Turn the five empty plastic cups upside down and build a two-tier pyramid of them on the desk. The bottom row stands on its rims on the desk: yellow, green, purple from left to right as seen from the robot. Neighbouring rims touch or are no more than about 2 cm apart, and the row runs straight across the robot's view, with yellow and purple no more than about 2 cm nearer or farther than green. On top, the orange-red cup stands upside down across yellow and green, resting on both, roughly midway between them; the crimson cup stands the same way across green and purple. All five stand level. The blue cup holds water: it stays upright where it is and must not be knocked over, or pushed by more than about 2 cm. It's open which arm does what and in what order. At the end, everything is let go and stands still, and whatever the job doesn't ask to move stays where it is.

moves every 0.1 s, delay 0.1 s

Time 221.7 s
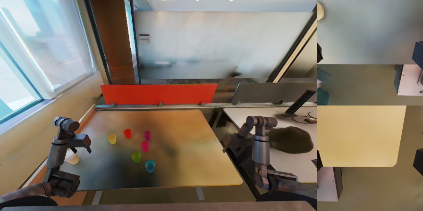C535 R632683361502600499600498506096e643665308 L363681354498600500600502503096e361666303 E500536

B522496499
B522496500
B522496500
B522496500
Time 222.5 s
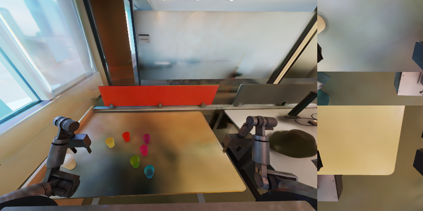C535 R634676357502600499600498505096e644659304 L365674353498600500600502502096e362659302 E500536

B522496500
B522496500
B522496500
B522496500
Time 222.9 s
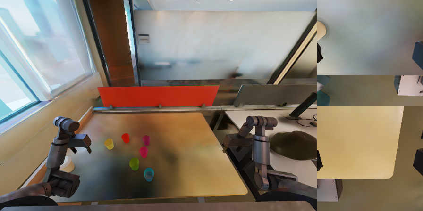C536 R631682351502600499600498504096e640665299 L361680351498600500600502501096e358665300 E500536

B522496500
B522496500
B522496500
B522496500
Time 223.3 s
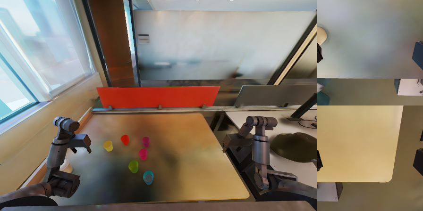C536 R634680357502600499600498506096e644663305 L364678351498600500600502503096e362663300 E500536

B522496500
B522496500
B522496500
B517496500
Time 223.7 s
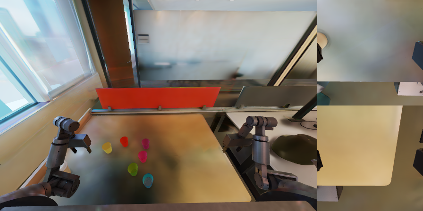C536 R631679356502600499600498506096e641662304 L361677352498600500600502503096e359662300 E500536

B512497500
B507497500
hold
hold
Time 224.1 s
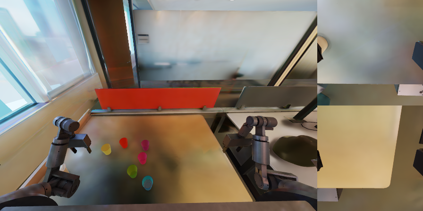C535 R634679356502600499600498505096e644661304 L364677353498600500600502502096e362661301 E500536

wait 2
L504503507
L508507515
L513513525
L517518533
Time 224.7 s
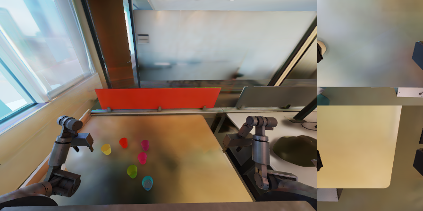C535 R634679356502600499600498505096e644661304 L367679358498600500600502502096e363661303 E500536

L521523540500500499500
L523526544
L520527537
L517528530499501499500
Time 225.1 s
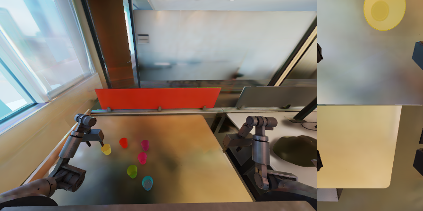C535 R634679356502600499600498505096e644661304 L375690375499600501600501502096e367658308 E500536

L510524518
L504518507
L501509501
L500502500
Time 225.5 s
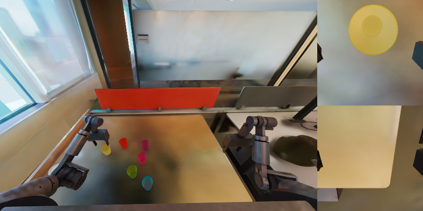C535 R634679356502600499600498505096e644661304 L379699382500600500600500502096e369657310 E500536

hold
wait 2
L502504504
L503508508
L503518506
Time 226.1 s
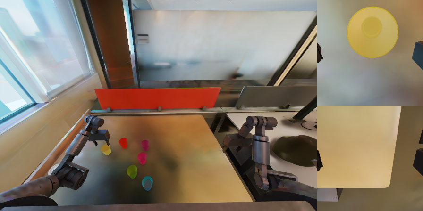C535 R634679356502600499600498505096e644661304 L379701383500600500600500502096e370657310 E500536

L502527503
L500528500
L500525499
L500518499
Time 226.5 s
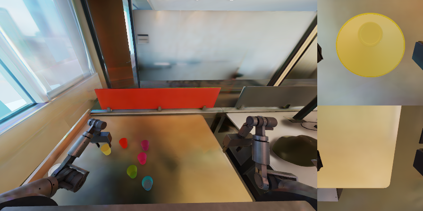C535 R634679356502600499600498505096e644661304 L380711385500600500600500502096e370658309 E500536

L500512499
L500506500500500500474
L500502500500500500474
L500500500500500500491
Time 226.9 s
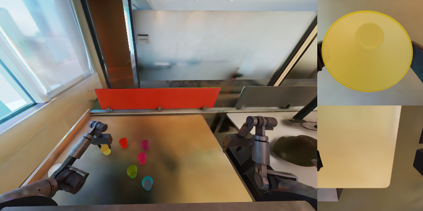C535 R634679356502600499600498505096e644661304 L380716385500600500600500502078e370659307 E500536

L500500500500500500494
L500500500500500500494
L500500499500500500494
R489497500500500501482 L502489498500500500504
R477495500500500502482 L505479497
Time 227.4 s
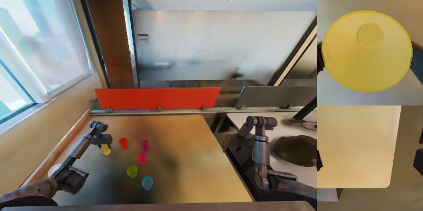C535 R633678356501600499600499505090e642661304 L380715384500600500600500501077e370659307 E500536

R460493499500500508494 L520470493501499494500
R446491498500500514500 L533464487500499488500
R438489498500500521500 L540465483500500481500
R434488498500500525500e461502498 L543467482501500475500
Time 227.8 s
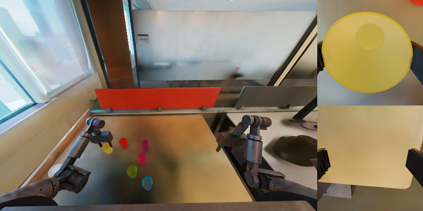C535 R615675355485599499599515505079e630662306 L390702380513599500599487502077e374660307 E500536

R432489498499501526500e461502493 L544469481500500474500
R433489497499501525500 L545470481500500475500
R432488497499500526500 L546471481500499475500
R432488497499500526500 L546472481500499475500
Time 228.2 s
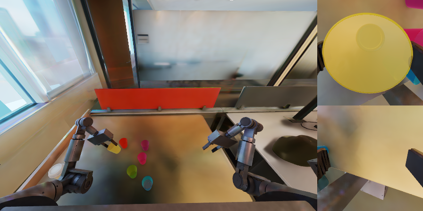C535 R586670354449586498586551504079e612663302 L410688372550587501587450501077e382662303 E500536

R433488496499501526500 L546472481500500475500
R433488496499501526500e461499472 L546473480500500474500
R433488496499500526500e463498470 L547474480500500474500
R434488496499500525500 L547474480499500475500
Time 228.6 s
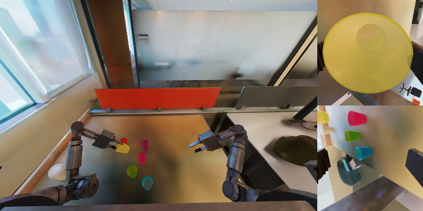C535 R557665353420560498560580502079e593662292 L430676364579561502561421500077e393665295 E500536

R433488496499500525500 L547474480499500475500
R433488495499500526500 L547475480500500475500
R434488495499500526500 L548476480500500475500
R434488496499500526500e477491474 L549477481499500474500
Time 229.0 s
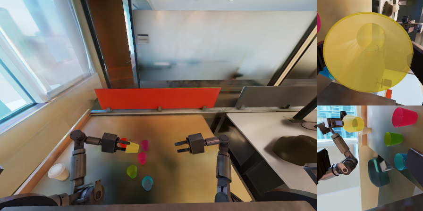C535 R528660351403525498525597501079e577658279 L451665356596527502527404500077e407666284 E500536

R438490497499500519500e485494480 L549480483499500480500e521499469
R444493496499500512500 L548482484500500486500e515499471
R458495497500500506500 L537490489500501493500
R470497498 L527496495
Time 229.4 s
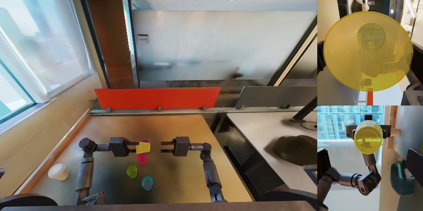C535 R503657350400500498500600500079e569655272 L471657350600501502501400499077e417665272 E500536

R486498499e505504498 L514498498e497501494
R497498499e510507499 L504499499e492504496
hold
hold
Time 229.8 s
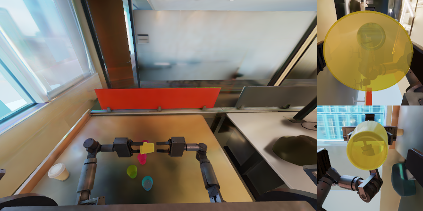C535 R498656350400500498500600500079e569655271 L476656349600500502500400499077e418665270 E500536

hold
hold
hold
R493498499500500498500
R486497498500500497500
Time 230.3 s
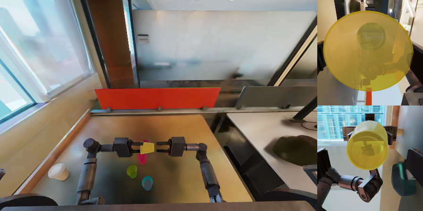C535 R497656349400500498500600500079e569655271 L476656349600500502500400500077e418665270 E500536

R480497498500500497500e503503497
R476498499500501497500e506505497
R482501498
R488500499
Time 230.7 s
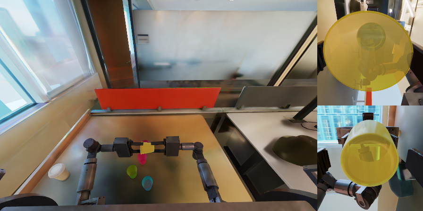C535 R489655349400505499505600500079e570656269 L476656349600500502500400500077e417665270 E500536

R493500500500499500472e510506503
R497499500500499500472e515510503
R500501499501500500490
R500500499501500500493
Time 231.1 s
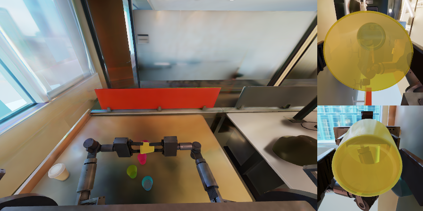C535 R487655349400505499505600499059e572658270 L476656349600500502500400500077e417665270 E500536

R500499500500500500493
R500499500500500500493
hold
hold
